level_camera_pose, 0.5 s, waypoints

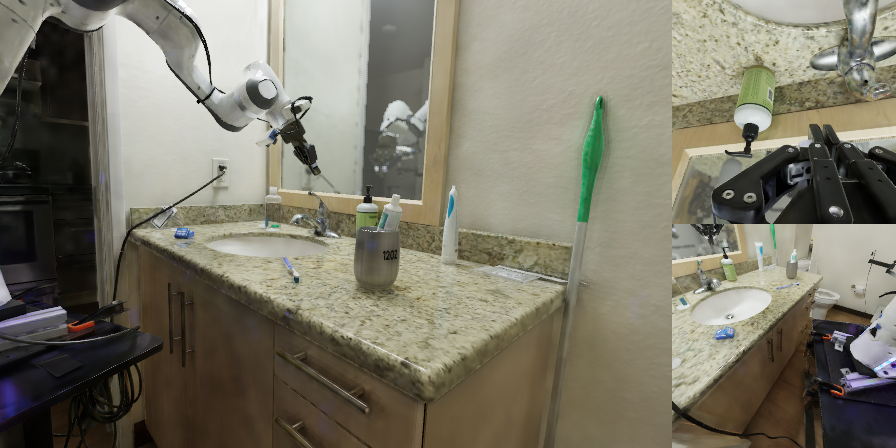R -64 -18 1118, 52 82 22, -42 3 90, 8. Camera 203, 0 13 99, 100 -3 0
R484495529552582522458503590008

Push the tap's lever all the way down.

R484503551545582536437501577008
